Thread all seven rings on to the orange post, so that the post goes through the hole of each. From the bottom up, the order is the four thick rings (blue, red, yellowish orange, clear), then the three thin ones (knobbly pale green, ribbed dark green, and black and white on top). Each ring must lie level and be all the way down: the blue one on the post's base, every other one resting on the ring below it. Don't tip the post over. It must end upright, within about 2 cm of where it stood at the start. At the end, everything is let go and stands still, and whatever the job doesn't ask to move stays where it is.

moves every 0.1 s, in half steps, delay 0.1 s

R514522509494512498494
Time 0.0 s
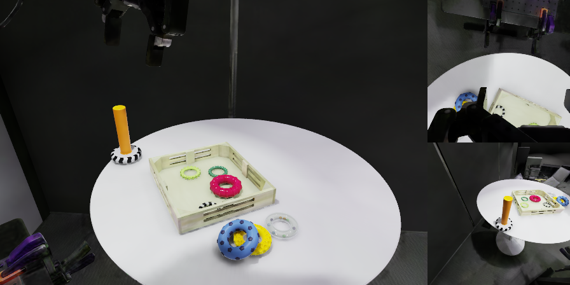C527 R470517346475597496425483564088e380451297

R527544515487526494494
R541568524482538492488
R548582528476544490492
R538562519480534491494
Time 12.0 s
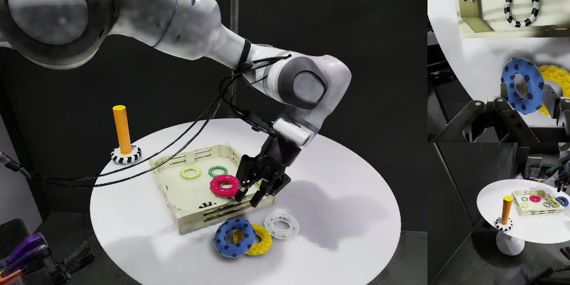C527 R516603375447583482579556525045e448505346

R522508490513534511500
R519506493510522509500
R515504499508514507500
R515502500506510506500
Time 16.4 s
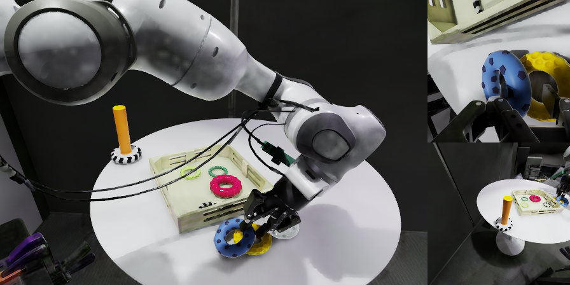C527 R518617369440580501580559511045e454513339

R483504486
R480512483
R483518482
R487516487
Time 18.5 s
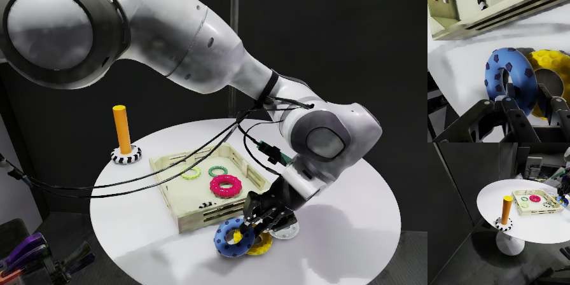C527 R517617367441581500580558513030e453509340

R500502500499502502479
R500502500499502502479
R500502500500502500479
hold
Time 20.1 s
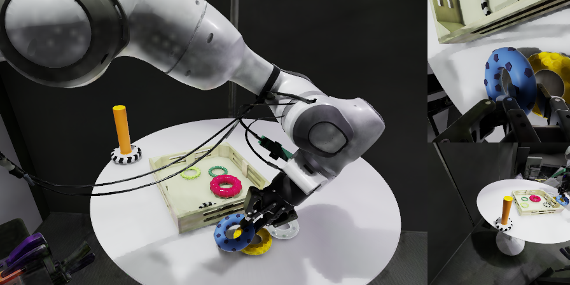C527 R516613369440580501580559512029e452508340

R408414584498504512490
R405430574498504514490
R421450550498504512490
R422454546498504512490
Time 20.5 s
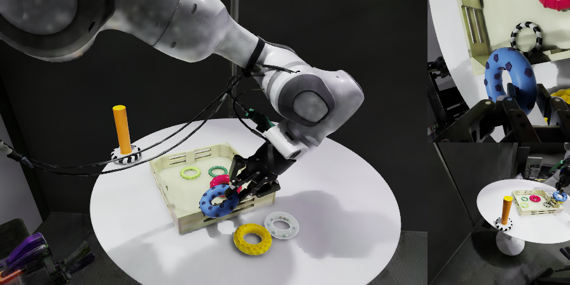C527 R507602382437578503578562509029e448501344

R421454548500506513490
R416450557500506513490
R426454547499504510490
R425452549499504510490
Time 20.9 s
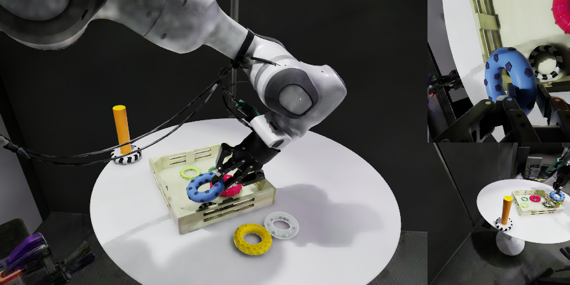C527 R499599391434575505575566507029e445498346

R420452552498504512490
R416450559498506512490
R426456546499504510490
R426454547499504510490
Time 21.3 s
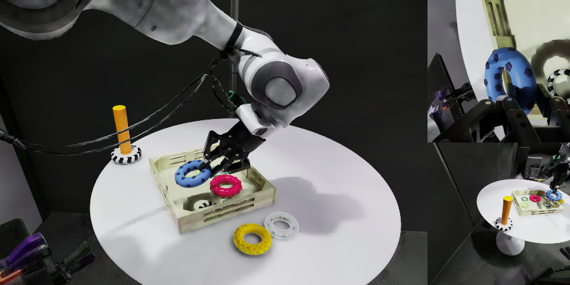C527 R491596400431572506573568505029e442495348

R423454551498504512490
R416450557498504512490
R426456546497502510490
R426456546497502510490
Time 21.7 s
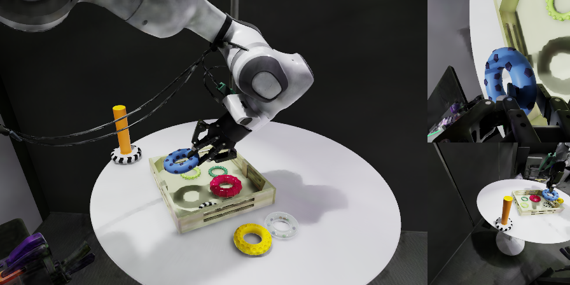C527 R483592408429570508570571503029e439493350

R423454549497504510490
R417452555498504512490
R430456542499504510490
R427456544499504510490
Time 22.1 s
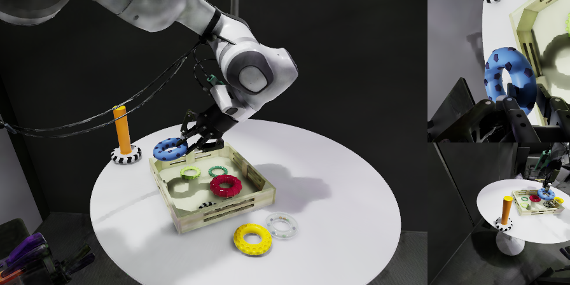C527 R475589417426567509567574501029e436491352

R426454547499504510490
R420452554498504512490
R430458542497502510490
R427458544497502510490
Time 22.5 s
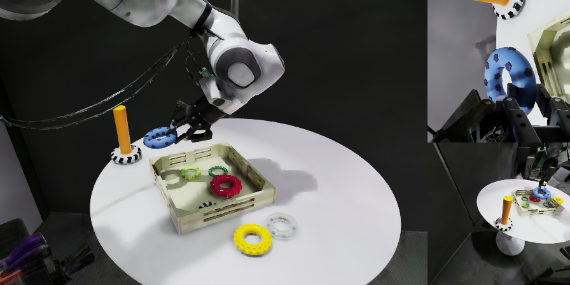C527 R467585426424564511564577500029e434490354

R426458547497504510490
R421454554497504510490
R432460541498504508490
R431462543498502508490
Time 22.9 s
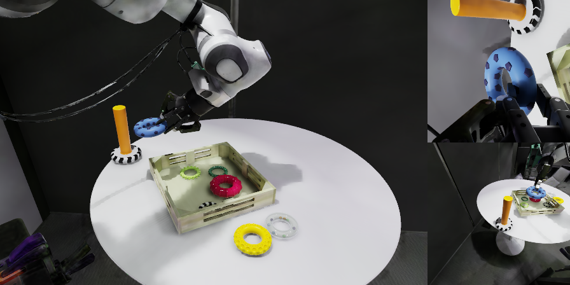C527 R459581435422561513561579498029e431489356

R430462547498504508490
R425460556497506510490
R435466544498504508490
R436468549498504506490
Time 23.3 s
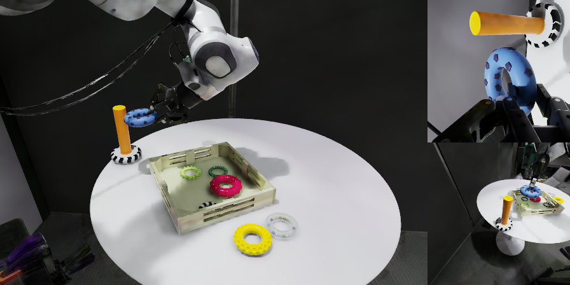C527 R451577443419557514557582496029e429489358

R434470554498504506490
R432470562498506506490
R443474553
R448478550499504502490
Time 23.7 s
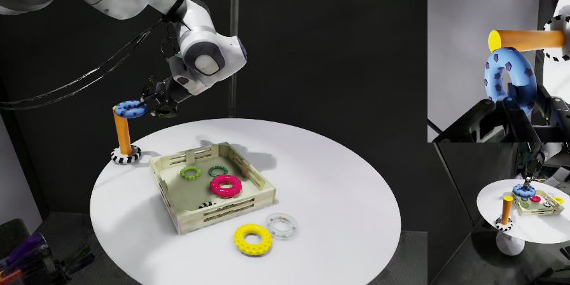C527 R442574451417553516553585494029e427489360

R456482545
R460484540499504502490
R466486535
R471488533
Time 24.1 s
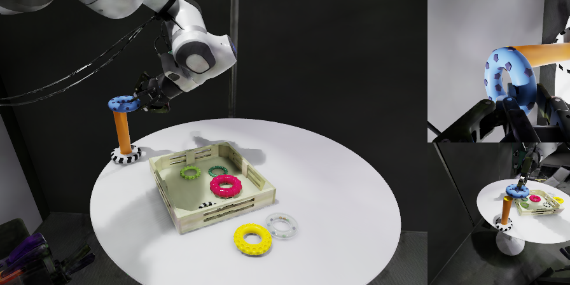C527 R436573457416551517551586493029e425489361

R474492527498502499490
R477492526
R479494525
R479494525500502500490
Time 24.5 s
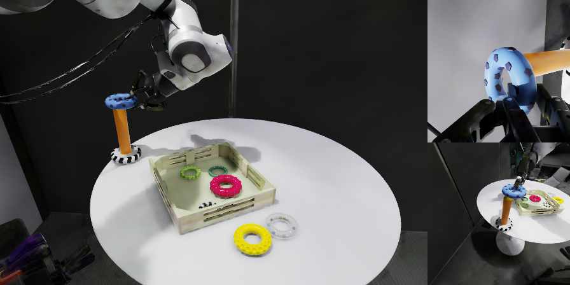C527 R433572459415550517550586492029e424489362

R479496527
R482496524
R486498518
R489498513
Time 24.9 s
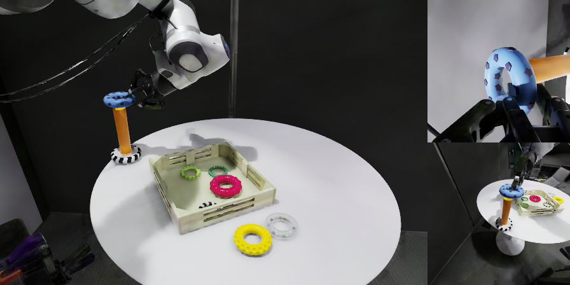C527 R431572461415550518549587492029e424489362

R492498512
R492498512
R493498510
R495500509
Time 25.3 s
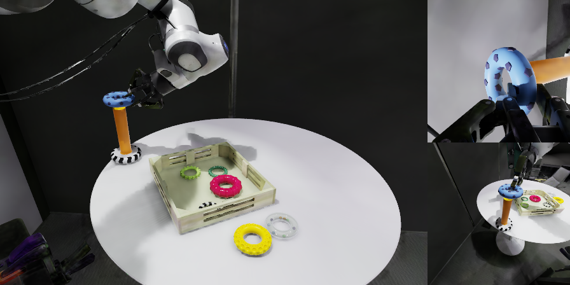C527 R431571462415550518549587492029e423489362

R497500503
hold
hold
hold
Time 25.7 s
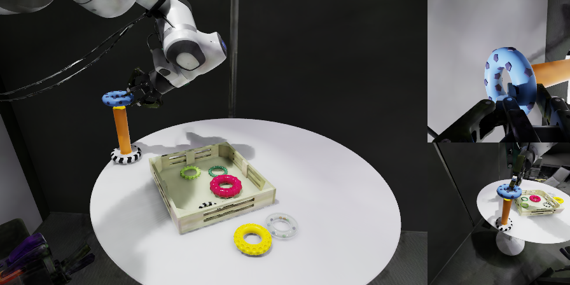C527 R430571463416551518550586492029e423489363

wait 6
R501514498
R499528497
R498540499
R496546499
R496548501
R496546501
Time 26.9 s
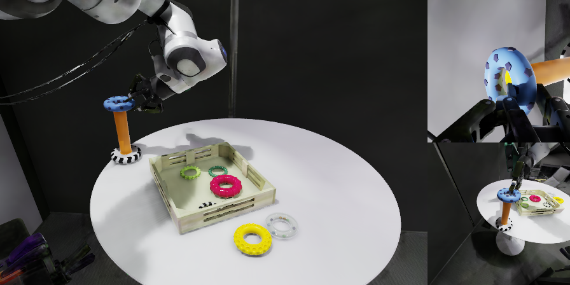C527 R430577463416551518550586490029e424491364

R495546503
R494546504504496499490
R492562506506496500490
R491578508506496500490
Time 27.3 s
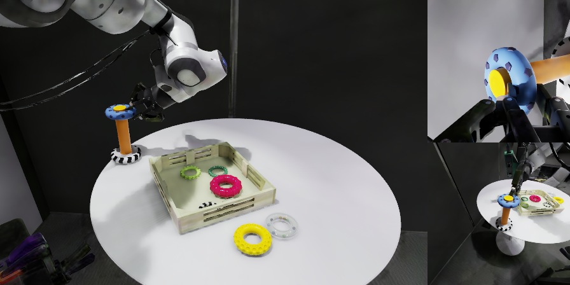C527 R430583463416551518549586489029e425494365

R491586510506496500490
R491594510506496500490
R492594512506496500490
R494586513507496498490
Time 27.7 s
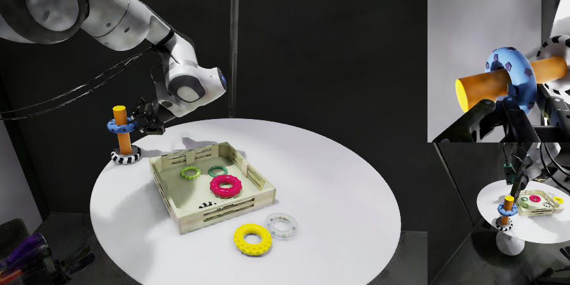C527 R430596462415550518549586488029e426500368

R494562513507496498490
R494552511507496498490
R494542511507496498490
R494540511507496498490
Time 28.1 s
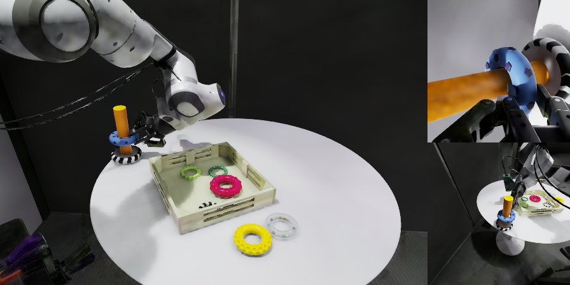C527 R429606463416550518549586488029e427507370

R495536509507496498490
R495532509506496500490
R493528508506496500490
R493524508506496500490
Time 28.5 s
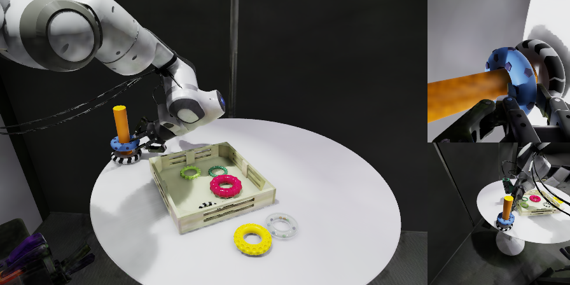C527 R429612463416551518549586488029e428510371

R493522508507496498490
R493522510507496498490
R493518508507496498490
R493514508507496498490
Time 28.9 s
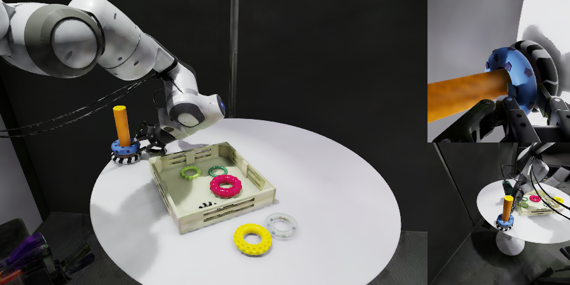C527 R429615463416551518549586488029e428513371

R493508508506496500490
R494508506506496500490
R492508506506496500490
R491508503506496500490
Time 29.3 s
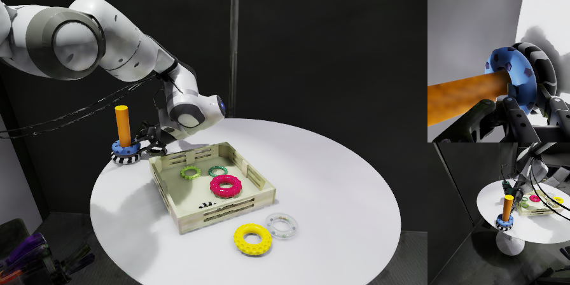C527 R430615464416551518549586489029e428514372

R491508501504496499490
R494508500
R494508500
R496508499
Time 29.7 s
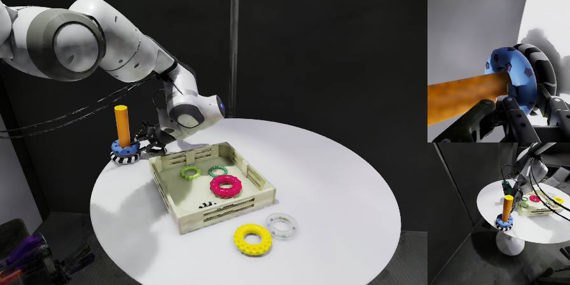C527 R429615464415550518549586491029e428514372

R497508497
R499508497
R499506496
R499506496
R499506496
R499506496
R499506496
R499506496
R499506496500500500514
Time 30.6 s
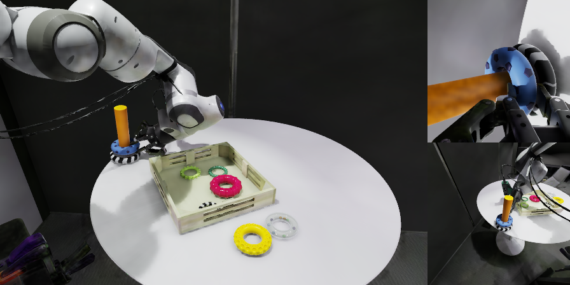C527 R429615465415550518550587492029e428514372

R499506496500500500510
R499506496500500500510
R499506496
R504498499
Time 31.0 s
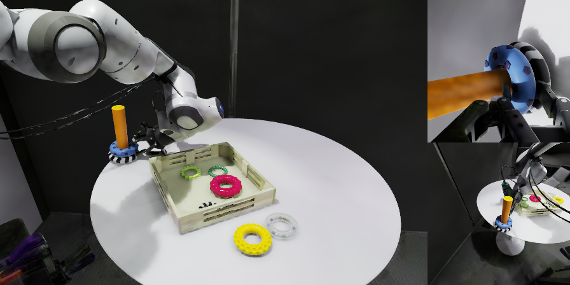C527 R428617464415550518549587492039e428515372

R508488502
R508486502
R508486502
R508488502
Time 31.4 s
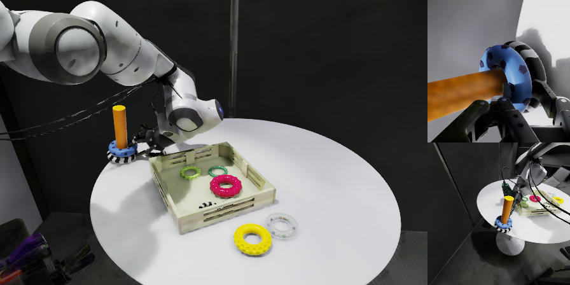C527 R428617464415550518549587492039e428516372

R506488500
R504490499
R528478492
R551466485499500497500
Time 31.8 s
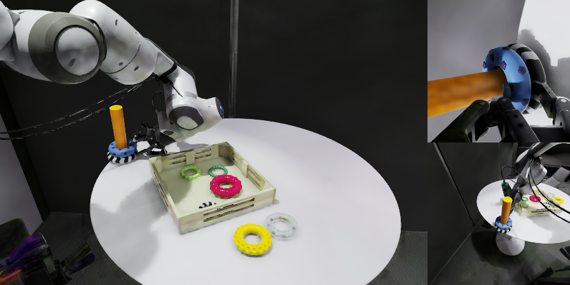C527 R429616465415550518550586493039e428515372

R572456479503500490515
R581446471505498485515
R581444463509494480512
R579446458510492476516
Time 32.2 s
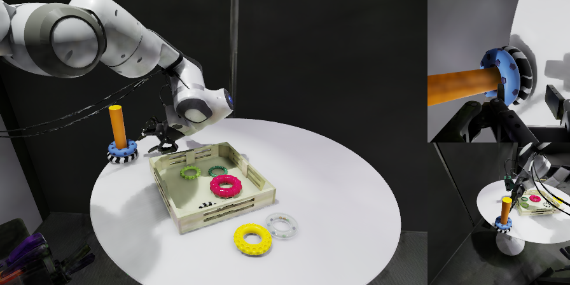C527 R440611464420555522555583494053e429512370

R574452453510492476514
R571458449511494474514
R546476456508494482507
R544480449508494482514
